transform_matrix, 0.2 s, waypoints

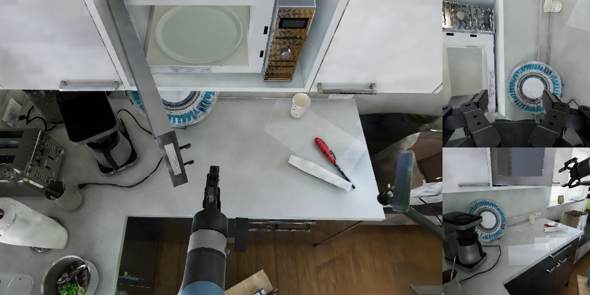R 418 15 569, 93 -6 -36, -36 0 -93, 72. Camera 176 0 1220, 46 0 -89, 1 -100 0
matrix: -0.054 -0.357 0.932 0.418 -0.998 -0.001 -0.059 0.015 0.022 -0.934 -0.357 0.569; gripper: 0.072

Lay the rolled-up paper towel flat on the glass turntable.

matrix: -0.052 -0.471 0.881 0.438 -0.992 -0.079 -0.101 -0.012 0.118 -0.878 -0.463 0.551
